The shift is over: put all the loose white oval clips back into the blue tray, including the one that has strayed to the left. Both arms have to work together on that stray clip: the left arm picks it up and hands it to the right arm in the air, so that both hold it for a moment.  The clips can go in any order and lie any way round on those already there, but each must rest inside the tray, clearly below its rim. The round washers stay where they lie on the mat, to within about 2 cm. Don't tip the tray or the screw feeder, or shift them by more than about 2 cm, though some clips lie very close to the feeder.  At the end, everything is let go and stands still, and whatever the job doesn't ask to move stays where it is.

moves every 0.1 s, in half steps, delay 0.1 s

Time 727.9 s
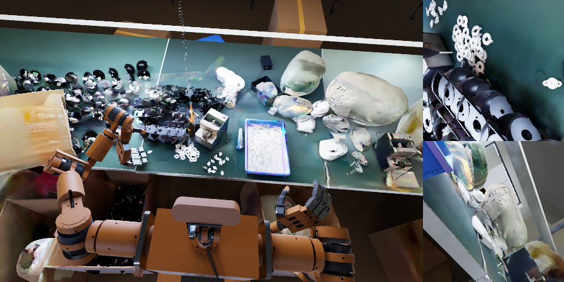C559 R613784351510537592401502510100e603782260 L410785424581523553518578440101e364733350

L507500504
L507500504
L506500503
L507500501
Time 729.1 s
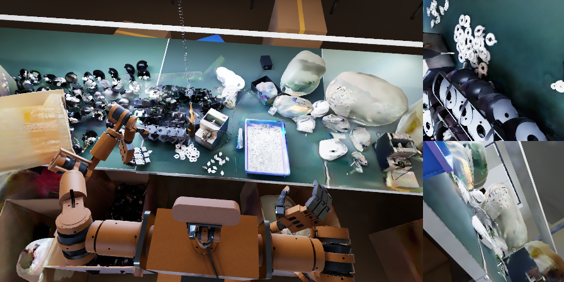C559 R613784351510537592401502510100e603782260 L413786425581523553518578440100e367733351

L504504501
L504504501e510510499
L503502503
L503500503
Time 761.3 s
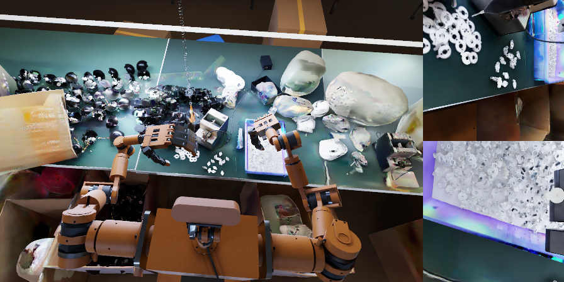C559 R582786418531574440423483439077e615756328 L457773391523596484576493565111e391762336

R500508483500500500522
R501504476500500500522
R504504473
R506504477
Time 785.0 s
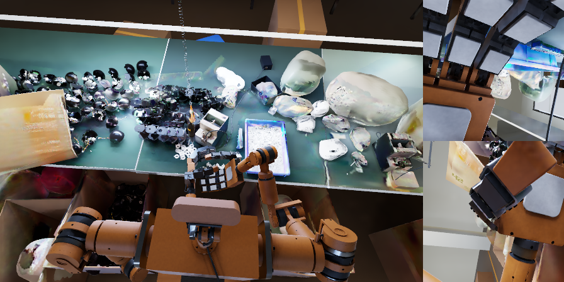C559 R498774378408462504530436571114e578767312 L510780382599485494515576563111e431771262

R477552489484518493500e491506489
R483546489489516494500e494506489
R487538490492514494500e496506490
R492526492493508496500e496502496
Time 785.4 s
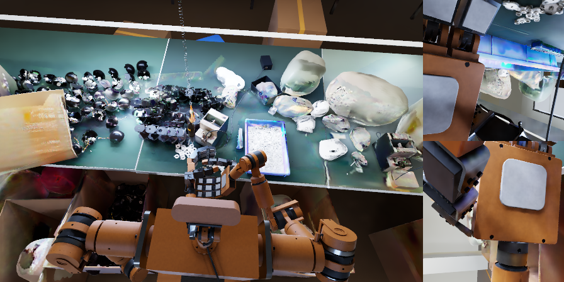C559 R494784376408468521537442573114e576768310 L510780382599485494515576563111e431771262

R496514496497504497500e497500497
R499506499e499500499
hold
hold
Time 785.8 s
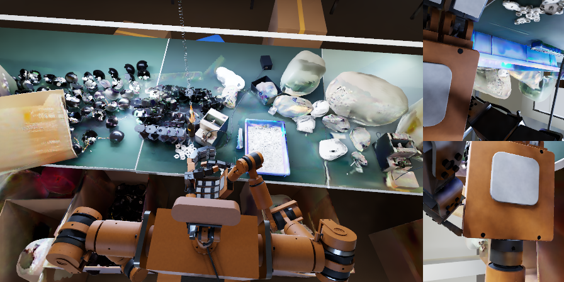C559 R493787375408470524538443573114e576768309 L510780382599485494515576563111e431771262

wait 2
R501504507 L500508500
R501506513 L500516503
R501504513 L500516503
R500504511 L500512503e475518528
R500504511e517494517 L500512503e470520533
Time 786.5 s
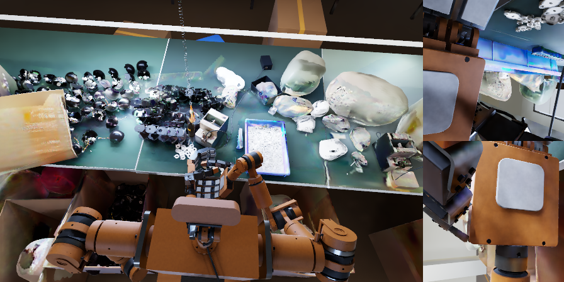C559 R493789377408470524538443573114e576768310 L510783382599485494515577562111e430771263

R501502510e520494520 L499512504
R500502508 L500508503
R500504508 L501508501
R501502507 L501508501e482510524
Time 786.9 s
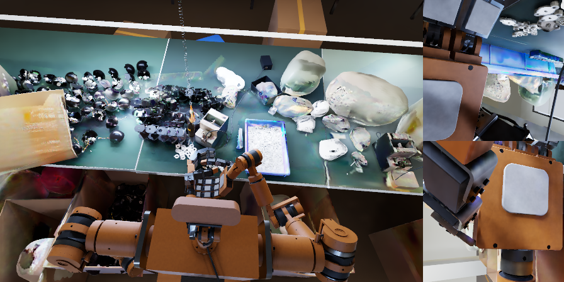C559 R493789379408470525538443573114e578767313 L510786383599485494515577562111e425774268

R501502504 L500506503e479512527
R500502506e514496514 L499504501
R500500506e516494516
R501500504 L500502500
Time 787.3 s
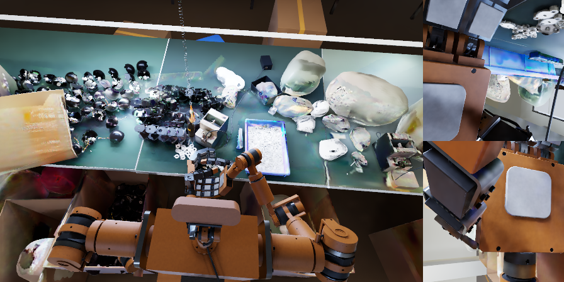C559 R493789380408470524538443573114e580766314 L510787383599485494515577562111e423775271

R501502504 Le484506518
R500502506 L500502500e482508521
R500500506 L500502500
R501500504 L500502500
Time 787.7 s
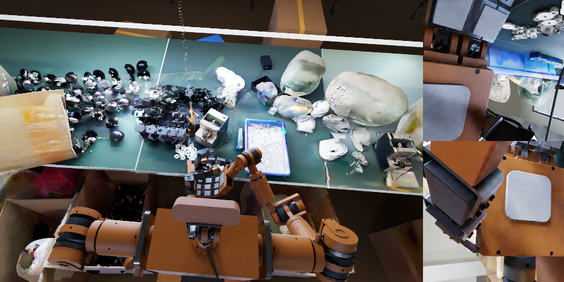C559 R493790381408470524538443573114e580766315 L509787383599485494515577562111e421776273

R501500504e513494513
R500500506e514494514 L499504499
L499506499e483506523
L501506499e482508527
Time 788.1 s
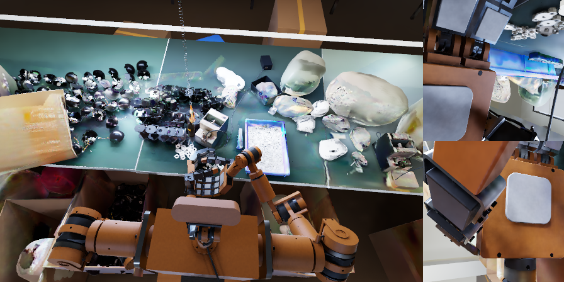C559 R493789382408470524538443573114e582765317 L509787383599484494516576563111e421776274

L501506499
L499506499
L499506499
L500506500
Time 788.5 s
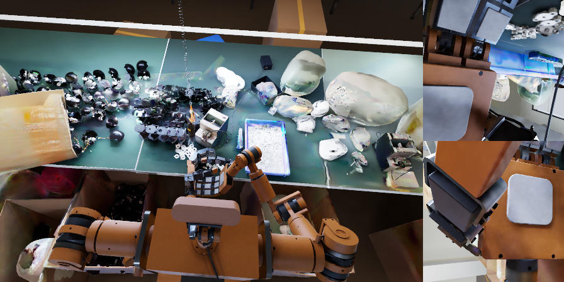C559 R493789382408470524538443573114e582765317 L509788383599484494516576563111e420777276

Re508498506 L500504500e492504514
Re508498506 Le492504514
hold
hold
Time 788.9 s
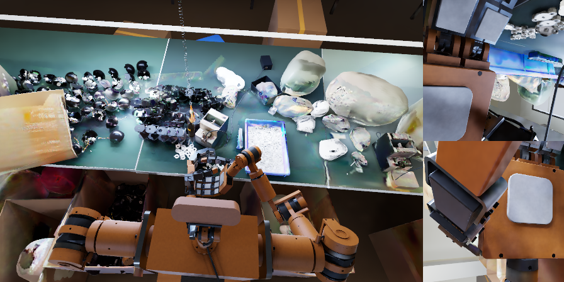C559 R493789382408470524538443573114e583765318 L509788383599484494516576563111e419777277

hold
hold
hold
hold
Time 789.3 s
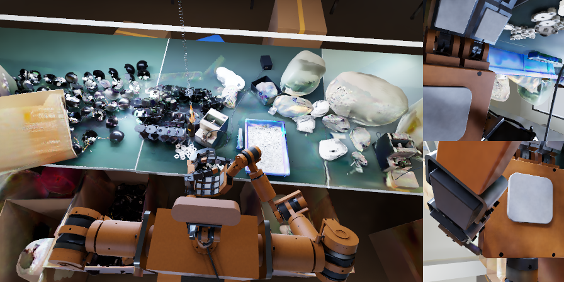C559 R493789382408470524538443573114e583765318 L509788383599484494516576563111e419777278

hold
L500502497
L500502497504500499500
L501502496
hold
Le494502511
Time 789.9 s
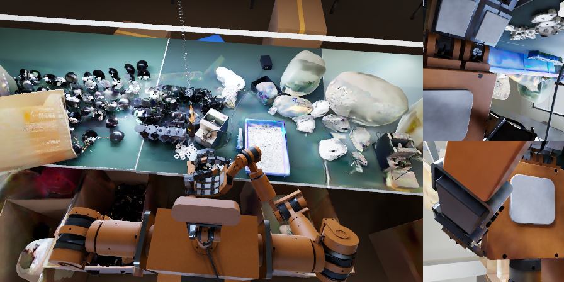C559 R493789382408470524538443573114e583765318 L509788383599484494516575564111e418777279

Le494502511
hold
hold
hold
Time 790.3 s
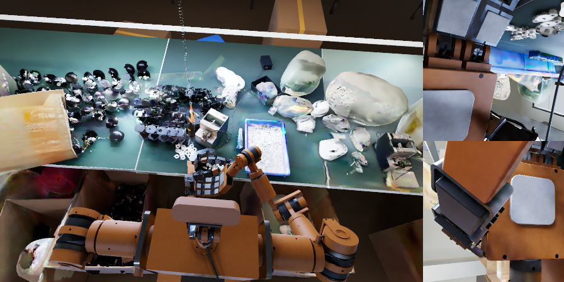C559 R493789382408470524538443573114e583765318 L509788382599484494516575564111e418778280

L500502500
hold
L500504500
hold
hold
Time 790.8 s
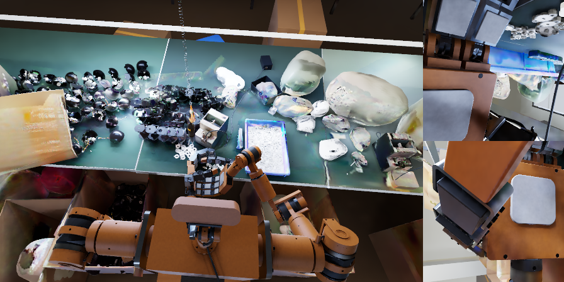C559 R493789382408470524538443573114e583765318 L509788383598484494516575565111e418778280

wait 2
L497498492
R500500503 L496492482499502501500
L496494487
L496498487500502500500
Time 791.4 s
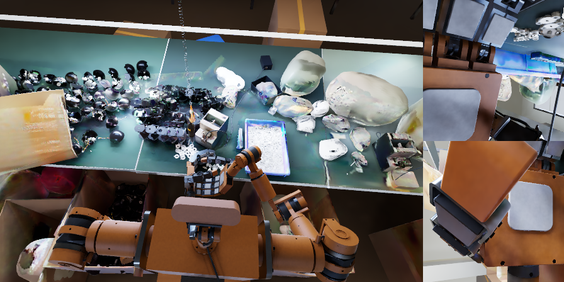C559 R493790382408470524538443573114e583765318 L509788380599485493516575564111e416778279

L496500484500504500500
L497500486e480504503
L494500489500502500500e479504507
Re511496508 L490500490500504500500
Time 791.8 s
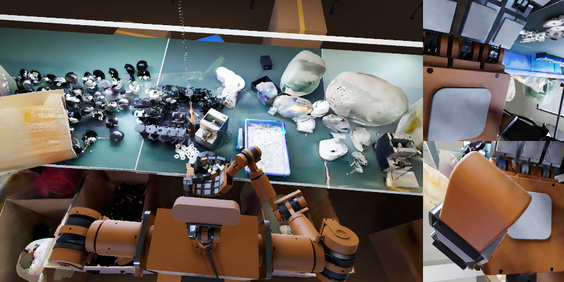C559 R493790382408470524538443573114e583765318 L508788377598485491517575563111e413778278

Re513496510 L492500492
L493500493500502500500
L493500493
L493500493501502499500
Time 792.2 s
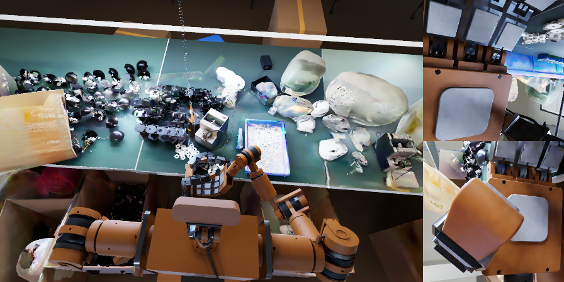C559 R493789382408470524538443573114e584764319 L507788376598485489518575563111e409779278

L494500494
L494500494500502500500
L494498494
L494500497500502500500
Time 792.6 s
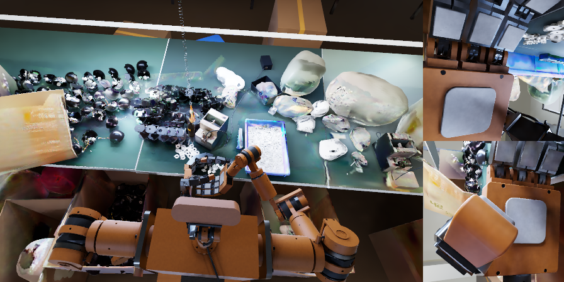C559 R493789382408470524538443573114e585764319 L505788374598485488520575563111e407779277

L494500497
Re510496507 L496500496
Re511496508 L497500497500502500500
L497500497
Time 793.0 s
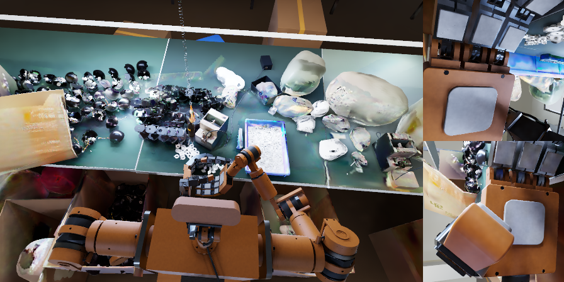C559 R493789382408470524538443573114e585764320 L505788374598485487520575563111e405779277

L496500499
L494498497500502500500
L496498496
L497500497
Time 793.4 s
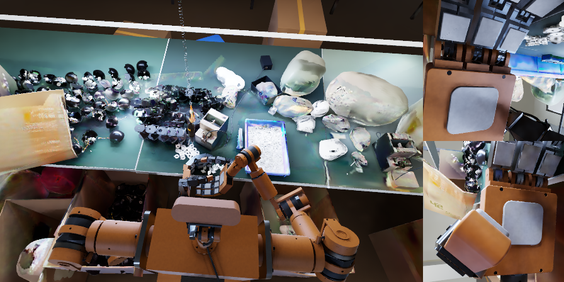C559 R493789382408470524538443573114e586764320 L504788373598485485521575562111e404779277

L496500499
L494500497500502500500
L497500497
hold
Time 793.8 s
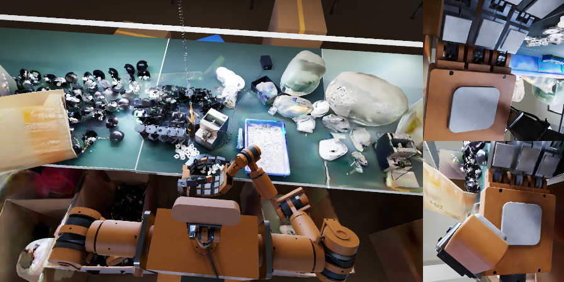C559 R493790382408470524538443573114e586764320 L503788372598485484521575562111e402779276

hold
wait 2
R510500499 L497498489500506500500
R523500497 L493500476500512500500
R516502499 L493502473500510500500
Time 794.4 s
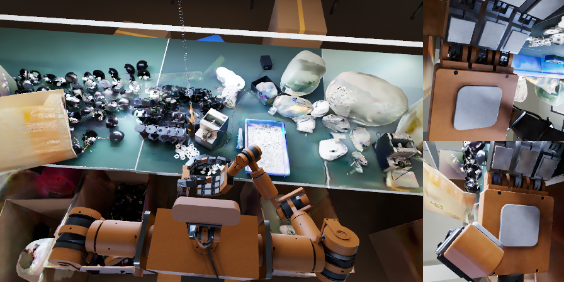C559 R495789382408470524538443573114e587764320 L502788370597485480524575561111e399779276

R504502501 L496500476500508500500
L496500476499508499500
L496502476500506500500
L497500486
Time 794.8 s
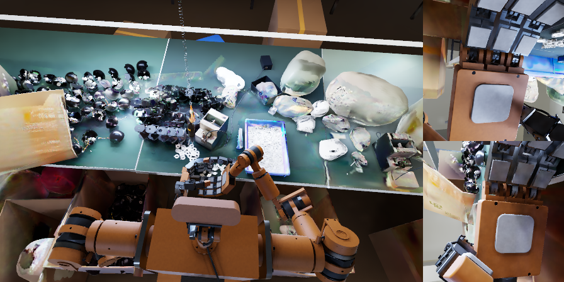C559 R496790382408470524538443573114e588764320 L501788365596485475528575560111e393779275

R500502500 L496500487500504500500
L493500484500506500500
L493500484
R500502500 L493500487500504500500
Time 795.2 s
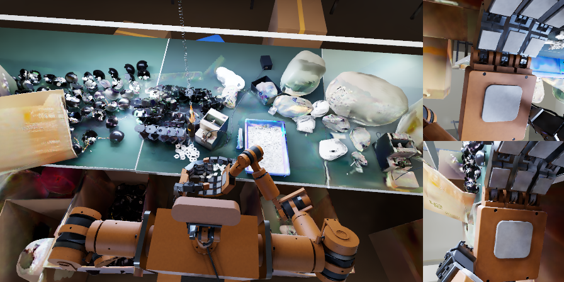C559 R496790382408470524538443573114e588764320 L500788362595485472529575559111e390779275

L493500487
R500504500 L493502487500504500500
L494502489
L494500492500502500500
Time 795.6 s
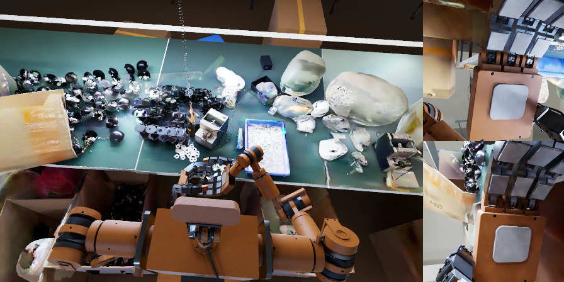C559 R496790382408470524538443573114e588764320 L499788359594485470531575558111e387778274

L494500492500504500500
L494500492
L496500493
Re508498506 L496500493
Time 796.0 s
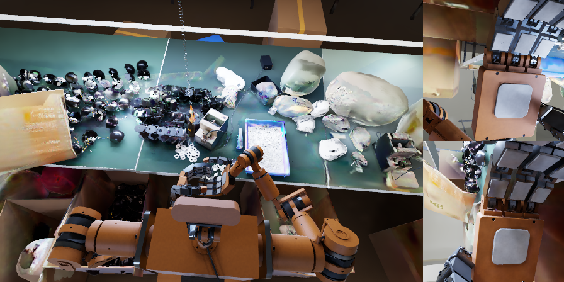C559 R496790382408470524538443573114e588764320 L498788358593485468532575558111e385778274

R500502500e508496506 L497500494500502500500
L499500496
L497500497
L496500496
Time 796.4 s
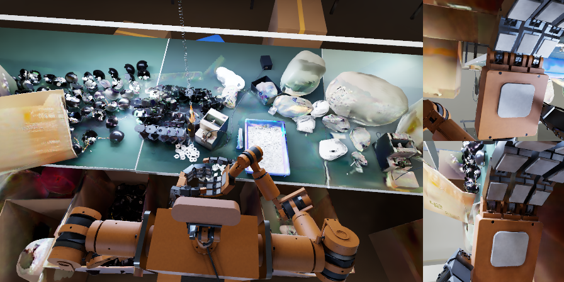C559 R496791382408470524538443573114e589764320 L497788356593485467533575557111e383778273

L499500496500502500500
L499500496
L497500497
L499500496500502500500
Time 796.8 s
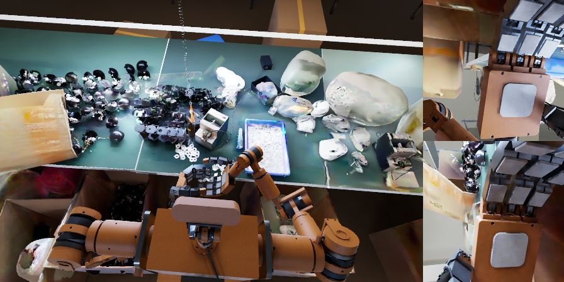C559 R496791382408470524538443573114e589764320 L497788356593485466533575557111e382778273

L497500494
L497500494
L497500497
L497500497500502500500
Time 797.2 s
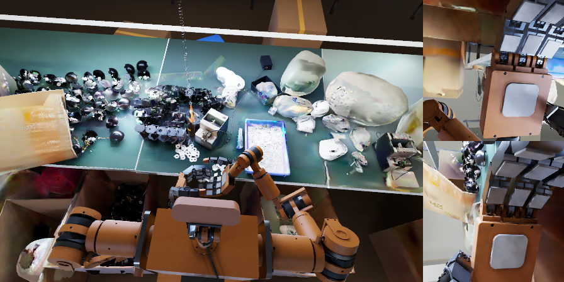C559 R496791382408470524538443573114e589764320 L496788355593485465534575556111e381777273

L499500496
L499502499
L499500499
hold
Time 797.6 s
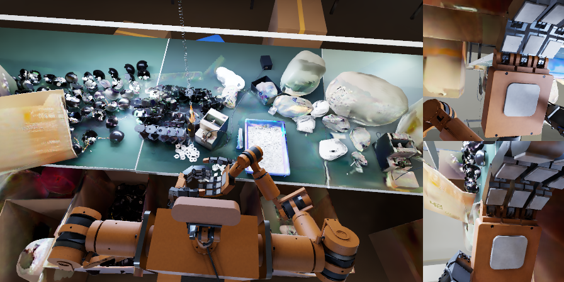C559 R496791382408470524538443573114e589764320 L496788354592485465534575556111e380777273

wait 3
L501496504
L500492508
L500490517
L501490524
L501490527
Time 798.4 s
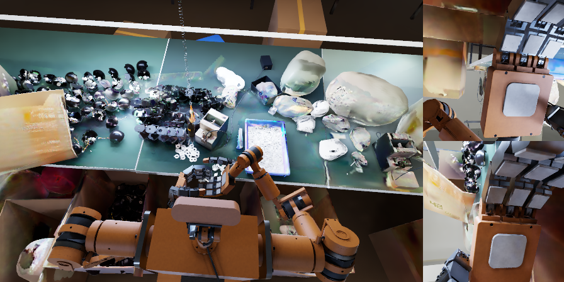C559 R496791382408470524538443573114e589764320 L496787355592485464534576555111e380777274

L501490524
L504494524
L506496525500496500500
L507496527500494500500
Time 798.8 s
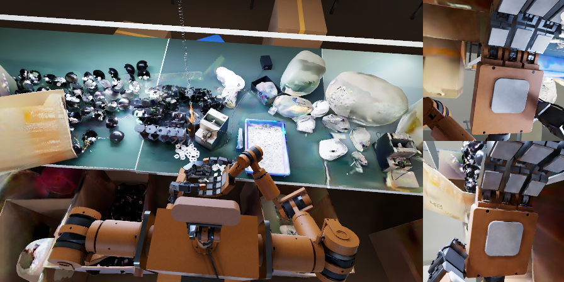C559 R496791382408470524538443573114e589764320 L497786361592485465534576556111e382778277

L507496527500494500500
L507498527500494500500
L507496527500494497500
L506496525
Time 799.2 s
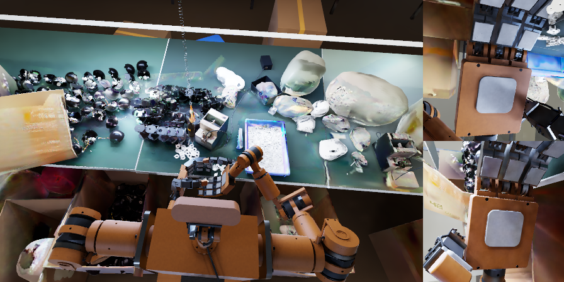C559 R496791382408470524538443573114e589764320 L499786367594485469531576557111e386779278

L504498527
R501498499 L503498528
L501498527
R499498499 L501498527
